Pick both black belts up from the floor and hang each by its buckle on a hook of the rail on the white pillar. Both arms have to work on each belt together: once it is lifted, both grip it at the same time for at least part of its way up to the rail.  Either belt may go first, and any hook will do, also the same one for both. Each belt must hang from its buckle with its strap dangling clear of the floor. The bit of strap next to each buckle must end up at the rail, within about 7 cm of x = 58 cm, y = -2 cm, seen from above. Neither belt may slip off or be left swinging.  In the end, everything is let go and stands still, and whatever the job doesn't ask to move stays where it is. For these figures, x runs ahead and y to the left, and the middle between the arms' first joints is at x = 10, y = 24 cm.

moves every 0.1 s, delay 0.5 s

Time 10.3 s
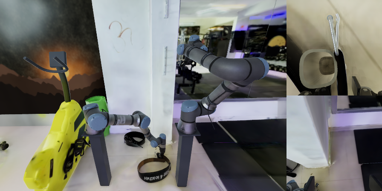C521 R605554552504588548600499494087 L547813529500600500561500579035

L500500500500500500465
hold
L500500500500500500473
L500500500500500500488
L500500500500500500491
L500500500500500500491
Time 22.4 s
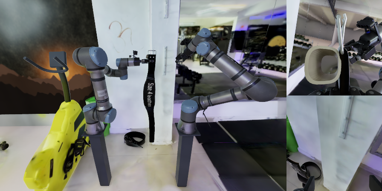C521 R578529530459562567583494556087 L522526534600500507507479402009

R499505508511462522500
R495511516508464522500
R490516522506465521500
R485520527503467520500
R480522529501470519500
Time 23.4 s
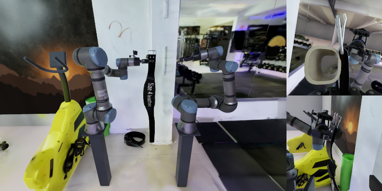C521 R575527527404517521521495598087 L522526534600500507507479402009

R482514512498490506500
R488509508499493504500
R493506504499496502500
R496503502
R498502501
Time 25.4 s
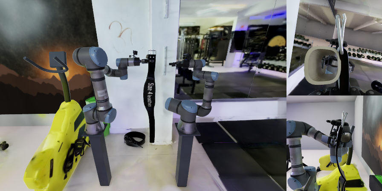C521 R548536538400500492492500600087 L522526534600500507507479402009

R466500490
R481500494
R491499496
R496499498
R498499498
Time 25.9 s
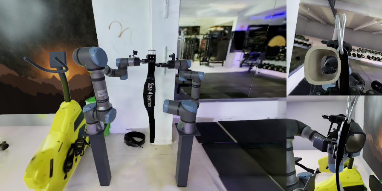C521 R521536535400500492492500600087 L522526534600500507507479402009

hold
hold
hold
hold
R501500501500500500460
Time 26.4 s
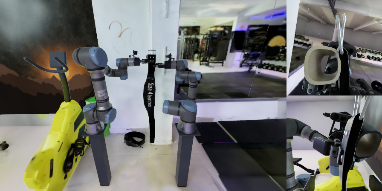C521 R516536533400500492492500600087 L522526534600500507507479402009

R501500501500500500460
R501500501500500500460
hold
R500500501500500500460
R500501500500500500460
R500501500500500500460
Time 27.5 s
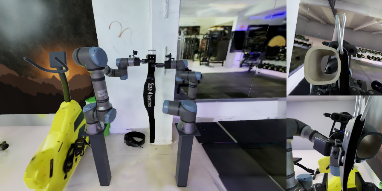C521 R516536533400500492492500600043 L522526534600500507507479402009

R499500498500500500491 L500500502
R499500498500500500491
hold
hold
hold
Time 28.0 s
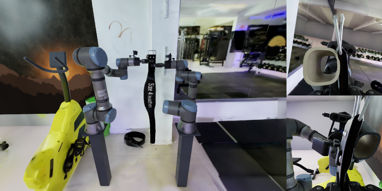C521 R517536533400500493493500600009 L522526533600500507506479402009

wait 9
R504481501 L505481504
R509462503 L509462506
R513444505 L514444508
R516432506 L516432509
R517426506 L518425510
R518422506 L518422510
R518421506 L519421510
R518420506 L519420510
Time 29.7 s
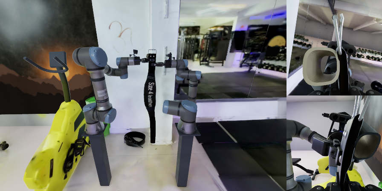C521 R518531534400500493493500600009 L523521534600500507507479402009

R518420506 L519420510
R518421506 L519420510
R513440504 L514440508
R509459501 L509459505
R504477499 L505477503
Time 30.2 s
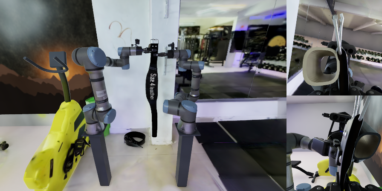C521 R523508537400499493493500600009 L529498537600500507506479402009

R502488498 L502488502
R500494498 L501494502
R500497498 L500497502
R499498498 L500498502
R499499497
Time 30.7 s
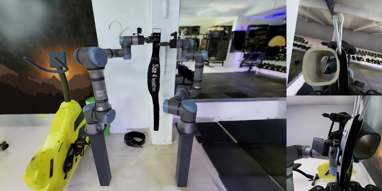C521 R528490540400499493493500600009 L533480539600500507506479402009

R499499497
R499500497
R499500497 L500500501500499500540
R499500497 L500500501500499500540
R499500497 L500500501500499500540
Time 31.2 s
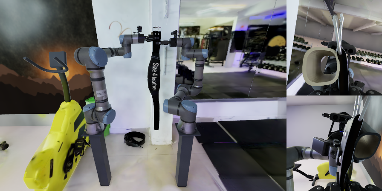C521 R528488540400499493493500600009 L534478539600500507506479402009

R499500497 L500500501500499500540
R499499498 L500500500500500500540
L500500500500500500540
L500500499500500500540
L500500499500500500539
L500500499500500500537
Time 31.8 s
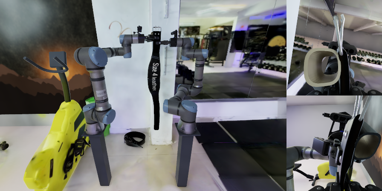C521 R528489539400500493493500600009 L534478540600500507507479402030

L500500500500500500529
L500500500500500500513
hold
hold
hold
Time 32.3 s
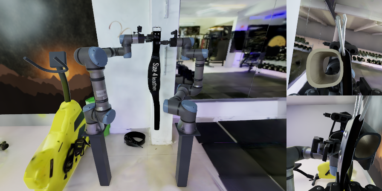C521 R528488539400500493493500600009 L534478540600500508507479402075

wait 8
R518489501
R536476502
R548464505500502500491
R553455507499503500491
R545450513497508501491
R535446518496511502491
R525444522494515503491
R519443525494517503491
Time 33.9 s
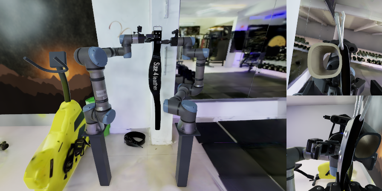C521 R533485540400500493493500600009 L534478540600500508507479402088

R516442527493518503491
R514442528493519503491
R514442528493519503491
R513442528493519503491
R513442528493519503491
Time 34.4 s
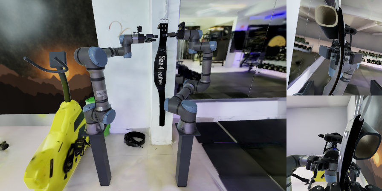C521 R544470545400498503503504600009 L534478540600500508507479402088

R513443528493519503491
R510456522494515503491
R507470515496510502491
R504483508498506501491
R502491504499503501491
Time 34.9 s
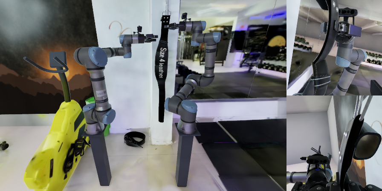C521 R548452554403496522522512597009 L534478540600500508507479402088

R500496501
R500498500
hold
hold
hold
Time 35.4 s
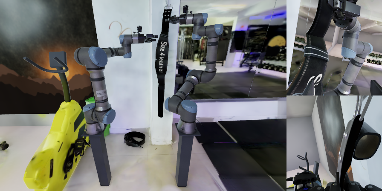C521 R551442559406495534533517593009 L534478540600500508507479402088

hold
hold
L500498500501499500500
L499494502505496499500
L497488504511490498500
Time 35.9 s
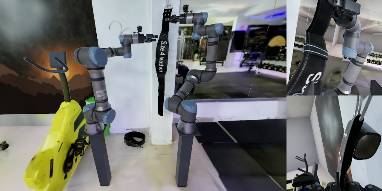C521 R551441559406494535534517593009 L534478540600500508507479402088

L493479505517484496500
L488470505523478495500
L480462506527472494500
L471454505530468493500
L461449503530465492500
L452446501529464491500
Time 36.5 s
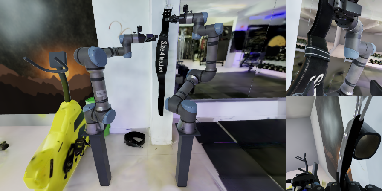C521 R551441559406495535534517593008 L533477541599499512512485402088

L446447498527465491500
L444451496523468491500
L448459494518473492500
L459470494513480494500
L472481495508487496500
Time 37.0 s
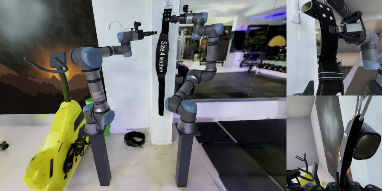C521 R551442559406495535534517593008 L526464542590485540542511410088

L483490497504492498500
L491495498502496499500
L496498499
L498499499
hold
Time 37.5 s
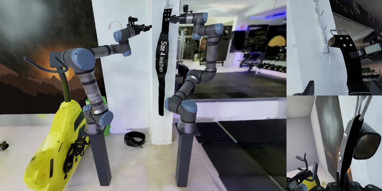C521 R551441559406495535533517593008 L511451541574468559567524429088

hold
hold
hold
hold
R498504504501500498491
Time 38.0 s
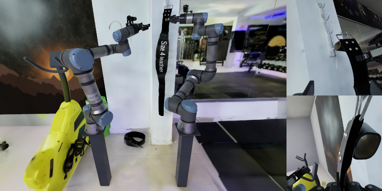C521 R551441559406495535533517593008 L509450541572466561569524432088

R497507509502499496491
R497508510502499496491
R497510513502498495491
R497512515503498495491
R497510513502499495491
R498509516502499496491
R499507518502499497491
R499505516
R500503517
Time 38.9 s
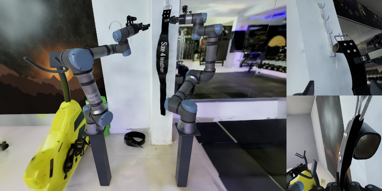C521 R550444562406498534533513593008 L509450540572466561569525432088

R500502517
R501501517
R501501517
R502501516
R502502515
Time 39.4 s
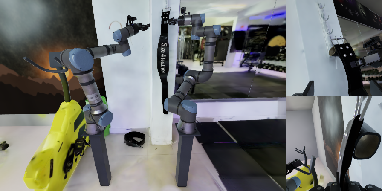C521 R549446566405500533532511594008 L509450540572466561569524432088

R501502512
R501503510501500499491
R501505509502500499491
R502506508503500499491
R502507507503500499491
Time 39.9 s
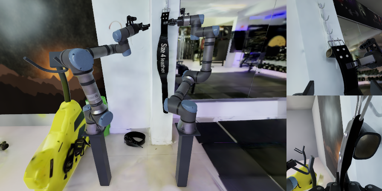C521 R549446571405500532532511594008 L509450541572466561569524432088

R502507506503500499491
R501507504503500499491
R501506504503500499491
R501506503503500499491
R501505503503500499491
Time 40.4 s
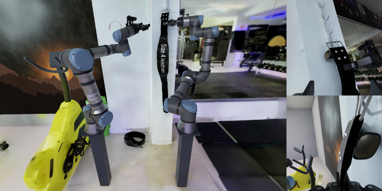C521 R549447574405500532532509594008 L509450541572466561569524432088

R501505503
R501504503
R501504503502500499491
R501504502
R501504502
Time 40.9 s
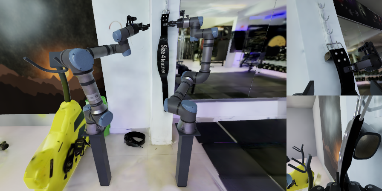C521 R550449575405500532532506594008 L509450541572466561569524432088

R501504502502500499491
R501504502
R501504502503500499491
R501504503
R501505503
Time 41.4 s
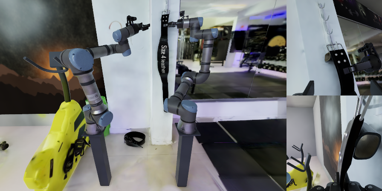C521 R550450576405500532532504595008 L509450541572466561569524432088

R501504503
R500503502
R500502501
hold
hold
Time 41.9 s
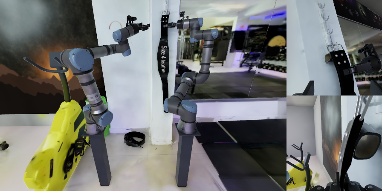C521 R550451576405500532532501595008 L509450541572466561569524432088

hold
R500501500501500500530
R500500500501500500530
R500500500501500500530
R500500500500500500530
R500500500500500500526
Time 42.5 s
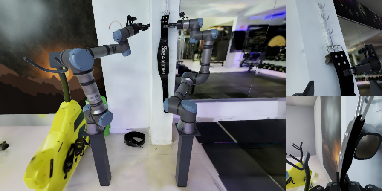C521 R550451577405500532532501595008 L509450541572466561569524432088

R500500500500500500509
hold
hold
hold
hold
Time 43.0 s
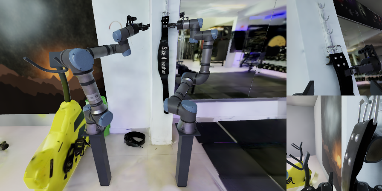C521 R550452577405500532532500595039 L509450541572466561569524432088

hold
hold
hold
hold
hold
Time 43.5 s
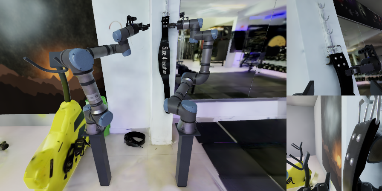C521 R550452577405500532532500595039 L509450541572466561569524432088

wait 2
R516500494
R548500478
R579499460
R586499454499500500500
R568499461
R545499472
R524499483
R511499491
R504499495
R501499497
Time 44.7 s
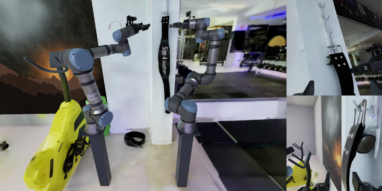C521 R568452569405500532532501595039 L509450541572466561569524432088

hold
hold
hold
hold
hold
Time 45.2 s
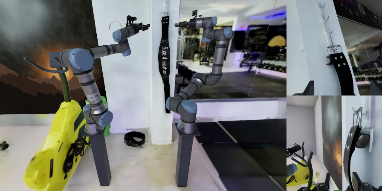C521 R574451565405500532532501595039 L509450541572466561569524432088

hold
L501504502499500500500
L505513509495501500500
L511527518489501500500
L518547530481502500500
L525568542473502500500
L530590552465502500500
L533612559457501499500
L526593547465500500500
L526609548460498499500
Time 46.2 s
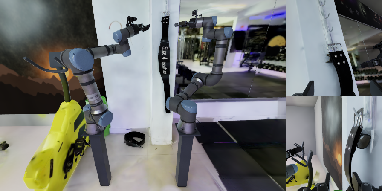C521 R574451565405500532532501595039 L511453543572469562569521430088

L524626548455496499500
L519604538463496500500
L518625539457493500500
L514645537451490500500
L510620528460491500500
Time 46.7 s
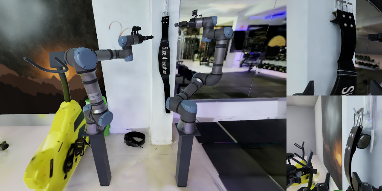C521 R573451565405500532532501595039 L519480558573493568568493427088

L506641525454487500500
L502605516466490500500
L497629513460486501500
L490650507454481503500
L490625504462483503500
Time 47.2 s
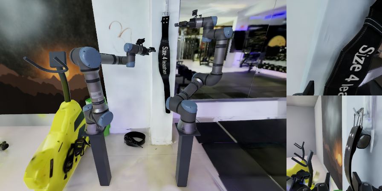C521 R574451565405500532532501595039 L525521571568526569572459444088

L483643497456478504500
L485606495468483503500
L478624487463479505500
L469638477459474507500
L473613480467478507500
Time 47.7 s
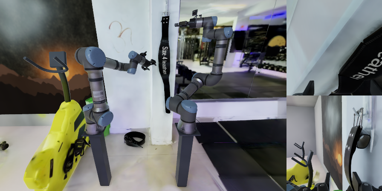C521 R574451565405500532532501595039 L524556575559551562578443473088

L464624470464474509500
L457627461463471511500
L464600467471476509500
L457604459470474511500
L452601453470472513500
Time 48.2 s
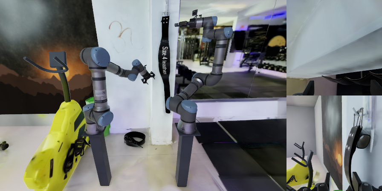C521 R574451565405500532532501595039 L518593572545576548581443514088

L447602447470470515500
L445597443471470517500
L446586444474472517500
L451571449478476516500
L459555457483480513500
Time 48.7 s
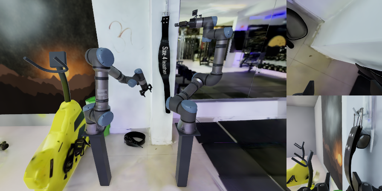C521 R574451565405500532532501595039 L507626561526592529577462551088

L470539468488486510500
L480525479492491507500
L489515488496495504500
L494508494498497502500
L497504497
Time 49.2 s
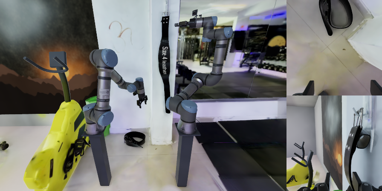C521 R574451565405500532532501595039 L491653544505600505560493579088

L498502498
L499502499
hold
hold
hold
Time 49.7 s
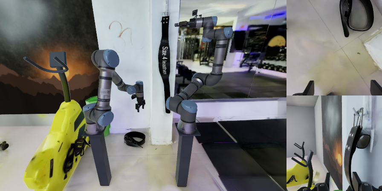C521 R574451565405500532532501595039 L488658540500600500556499583088

hold
L501501503
L504507510500497500500
L509516521501492501500
L515528536502487501500
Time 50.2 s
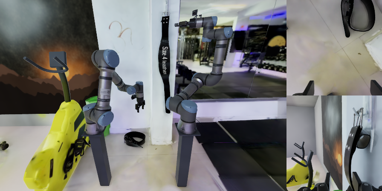C521 R574451565405500532532501595039 L487658539500600500555500583088

L520543550503481502500
L523559561504476502500
L525576570505472502500
L524593576506468502500
L522609578507465502500
L515589559506472501500
L511600557506471501500
